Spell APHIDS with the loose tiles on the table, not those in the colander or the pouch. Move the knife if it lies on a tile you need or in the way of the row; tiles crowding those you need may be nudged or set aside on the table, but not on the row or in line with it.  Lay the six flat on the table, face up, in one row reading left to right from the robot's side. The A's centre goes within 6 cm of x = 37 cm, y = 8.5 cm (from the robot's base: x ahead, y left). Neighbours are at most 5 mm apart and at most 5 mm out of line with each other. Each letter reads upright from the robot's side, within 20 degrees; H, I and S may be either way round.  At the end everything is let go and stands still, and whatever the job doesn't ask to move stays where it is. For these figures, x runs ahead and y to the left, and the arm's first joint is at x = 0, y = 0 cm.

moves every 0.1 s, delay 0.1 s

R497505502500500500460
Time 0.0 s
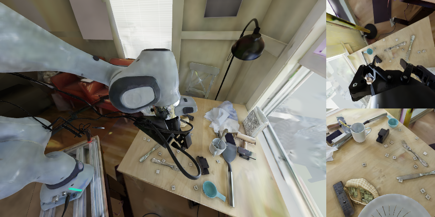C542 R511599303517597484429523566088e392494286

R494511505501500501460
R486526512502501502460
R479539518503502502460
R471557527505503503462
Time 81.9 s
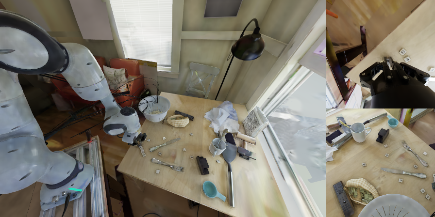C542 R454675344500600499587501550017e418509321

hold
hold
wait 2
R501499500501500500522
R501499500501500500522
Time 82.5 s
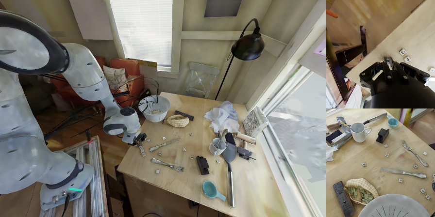C542 R454675344500600500587500550017e418509321

R502491501500500500522
R504483501500500500514
R518472505500503500505
R530463510500506501500
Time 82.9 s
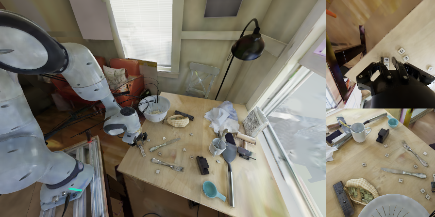C542 R457673344501600500587499549039e417508321

R550467518500510502500
R565476523500514502500
R577488524500516502500
R584499523498517502500
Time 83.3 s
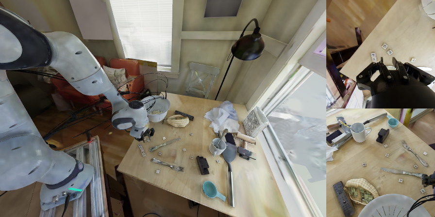C542 R474664350502600503592497540039e416507320

R579513520497516502500
R572524517496514503500
R551529512496511503500
R533528508497508503500
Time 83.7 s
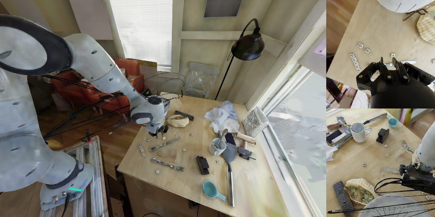C542 R496665355502600502596497527039e423513325

R516524505497505503500
R505518505498503503500
R500513505499503503500
R498509504500503503500
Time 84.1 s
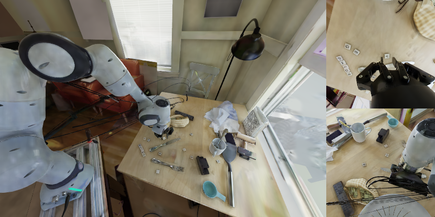C542 R500672355502600500597498525039e428519329

R498507503500503502500
R499506502
R499506502
R500505502
